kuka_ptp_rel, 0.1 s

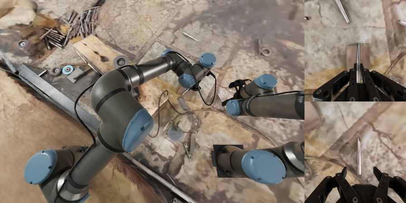R joints -85 -108 -146 -17 91 -12, 347 -523 48, 0 0 -100, 31 -95 0, 86. L joints -137 -149 -57 -66 91 0, 456 -259 64, 0 0 -100, -74 -68 0, 15. Camera 76 -5 873, 33 0 -94, 0 -100 0

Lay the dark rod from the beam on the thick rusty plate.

R: PTP_REL {A1 -0.01, A2 -0.74, A3 0.01, A4 0.65, A5 0.01, A6 -0.01}
R: GRIP(44.9)
L: PTP_REL {A1 -0.03, A2 -0.32, A3 0.29, A4 0.04, A5 0.00, A6 -0.03}
L: GRIP(0.2)
